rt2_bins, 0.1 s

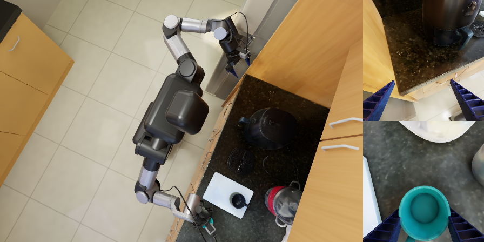R 408 -469 47, 56 -26 -78, -43 -90 0, 69. L 247 421 200, 77 -29 -57, -38 -93 -3, 103. Camera 129 -209 1353, -8 17 -98, 91 41 0

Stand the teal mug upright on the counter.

0 128 128 127 128 128 128 101 128 128 128 128 128 128 0
